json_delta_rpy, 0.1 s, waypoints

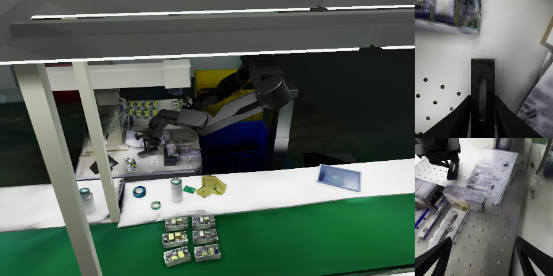R 406 -187 102, 76 28 -58, 35 -94 1, 80. L 612 0 32, 38 8 -92, 42 -90 10, 30. Camera 455 1631 1210, -9 -82 -56, -99 10 0

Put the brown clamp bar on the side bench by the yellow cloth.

{"right": {"position": {"x": 0.1, "y": 0.0, "z": -0.1}, "rotation": {"roll": 0.0, "pitch": 0.1, "yaw": -0.2}, "grip": 0.79}, "left": {"position": {"x": 2.0, "y": 3.1, "z": 44.0}, "rotation": {"roll": 0.5, "pitch": -2.2, "yaw": -1.1}, "grip": 0.00}}
